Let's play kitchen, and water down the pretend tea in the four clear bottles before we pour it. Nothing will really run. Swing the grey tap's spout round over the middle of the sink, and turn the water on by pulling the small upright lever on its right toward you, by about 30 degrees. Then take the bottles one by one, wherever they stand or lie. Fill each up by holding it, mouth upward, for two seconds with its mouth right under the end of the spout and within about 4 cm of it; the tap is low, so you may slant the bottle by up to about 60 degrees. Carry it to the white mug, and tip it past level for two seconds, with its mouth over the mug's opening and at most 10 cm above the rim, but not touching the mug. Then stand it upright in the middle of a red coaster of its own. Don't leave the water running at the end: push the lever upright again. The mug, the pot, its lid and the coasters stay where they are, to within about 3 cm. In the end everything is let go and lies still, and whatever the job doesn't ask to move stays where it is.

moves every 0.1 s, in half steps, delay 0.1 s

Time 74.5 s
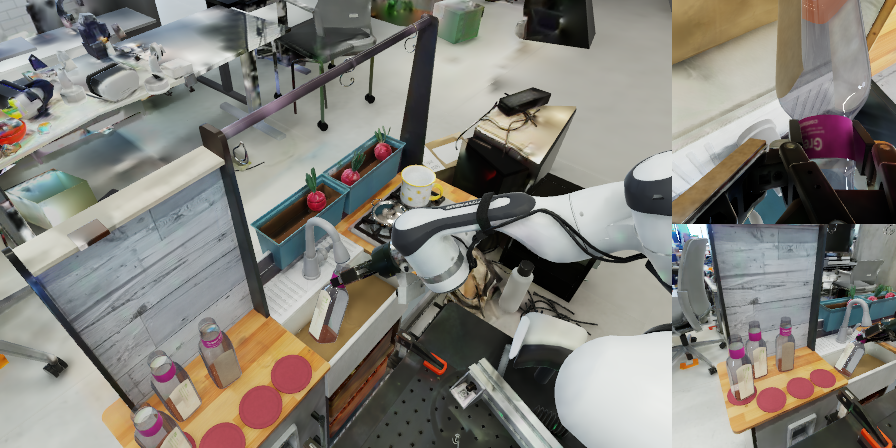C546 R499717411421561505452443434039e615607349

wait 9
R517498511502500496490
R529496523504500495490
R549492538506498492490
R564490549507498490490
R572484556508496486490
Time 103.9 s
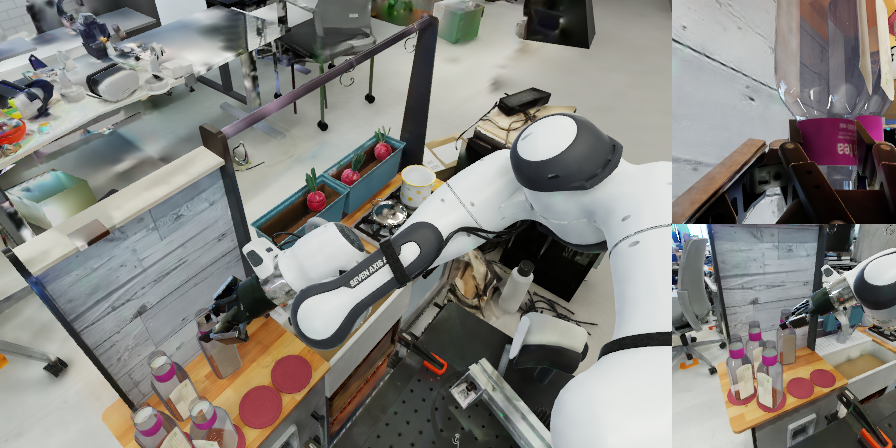C546 R434690361420558484520502402039e577597358

R504478491
R504482495
R503488497
R500494500
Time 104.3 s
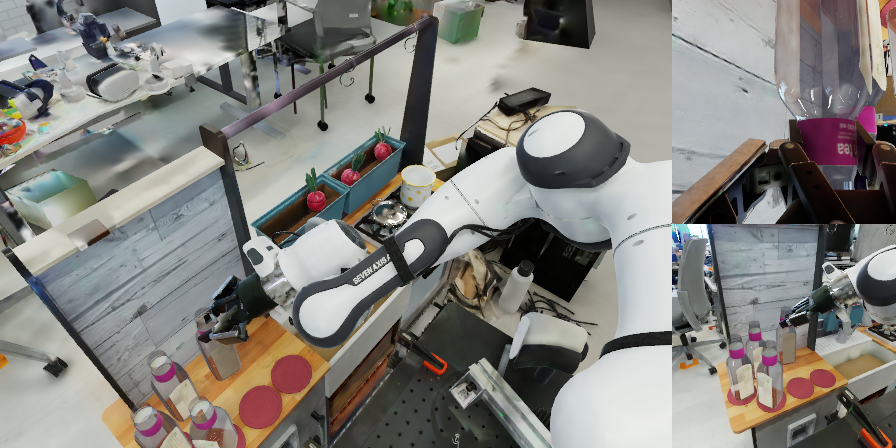C546 R435687360420558483521500402039e578596358

R498500499
hold
R497502501
R497502501
R497502501
R497502501
R497502501
R497502501
R497502501
R497502501
R497502501
R497502501
R497502501
R497502501
R497502501
R521502513506500500490
R544500525512498498490
R569500538519498495490
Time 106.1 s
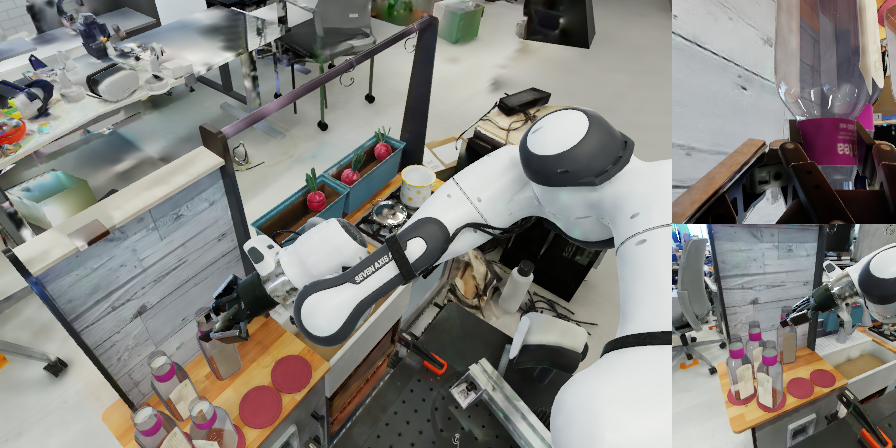C546 R436687360420558483521501402039e580595358

R590496549524496495490
R605492549528496495490
R584490531521496496490
R585492525522496494490
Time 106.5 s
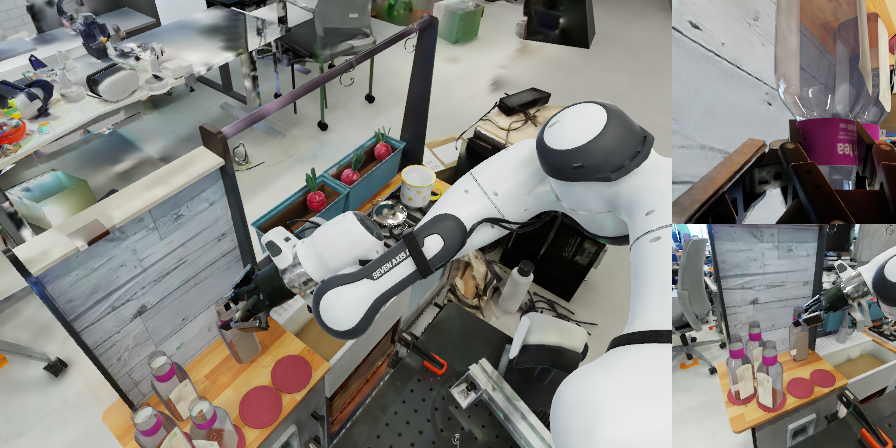C546 R447688369422561489521510403039e585591358

R585494525522494494490
R593494531526494494490
R579492524522494494490
R585498525522494494490
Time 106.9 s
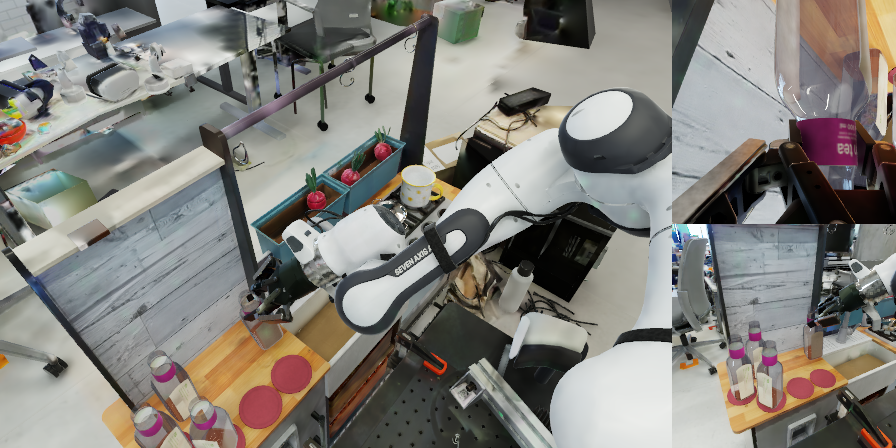C546 R455688373424564493523517404039e590587356

R587502526522494494490
R594506529524494495490
R578502522521496496490
R578506520519496495490
